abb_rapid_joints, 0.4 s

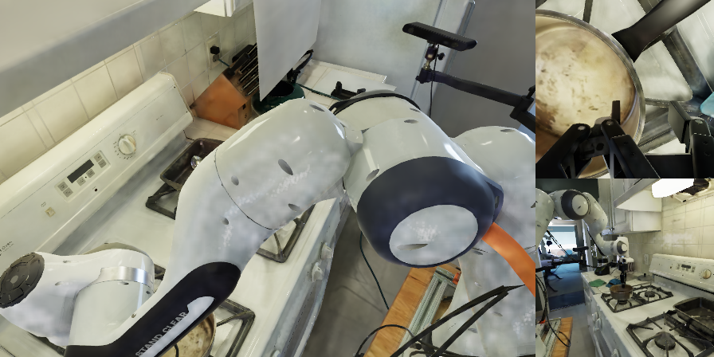R joints 23 31 17 -103 -16 124 73, 495 371 63, -6 -13 -99, 41 90 -14, 50. Camera 151 396 783, 43 -56 -71, -79 -61 0
MoveAbsJ [22.9,30.7,17.1,-102.9,-15.9,124.0,73.5], vmax, fine, tool0;
g_MoveTo 49.8;

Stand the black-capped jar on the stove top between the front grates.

MoveAbsJ [19.8,23.0,17.4,-106.4,-13.2,121.2,67.7], vmax, fine, tool0;
g_MoveTo 83.0;
